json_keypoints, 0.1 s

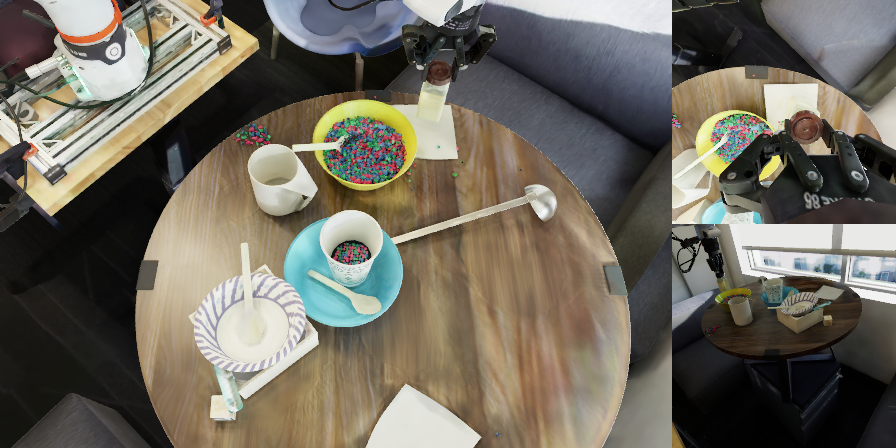R 613 281 137, -2 2 -100, 75 66 0, 45. Camera 890 -287 786, -30 34 -89, 75 67 0
{"arm": {"points": [614.5, 277.8, 256.5, 588.1, 259.0, 136.4, 637.1, 302.0, 136.7]}}

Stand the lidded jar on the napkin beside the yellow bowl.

{"arm": {"points": [618.3, 275.3, 253.0, 608.6, 267.0, 133.1, 627.6, 282.8, 133.0]}}
